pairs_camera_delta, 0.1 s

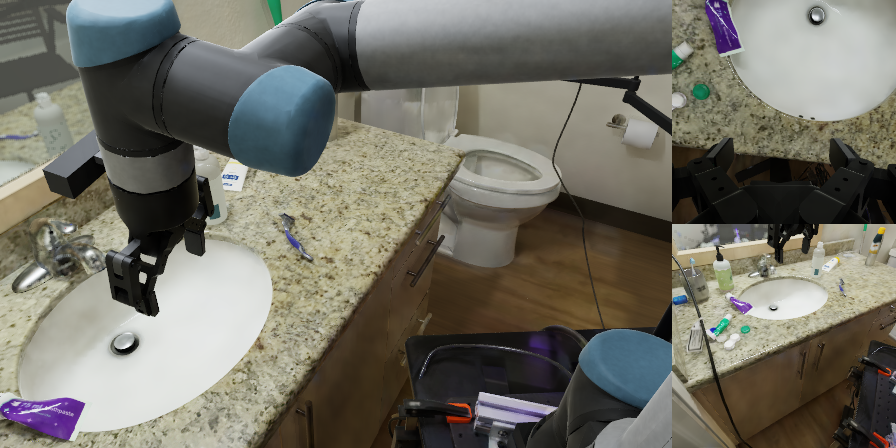R -178 58 578, -9 71 70, 35 -64 69, 85. Camera 631, 0 -79 -62

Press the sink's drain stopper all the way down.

position x=-65 y=+24 z=+70 rotation rx=+4.6 ry=-7.8 rz=-4.4
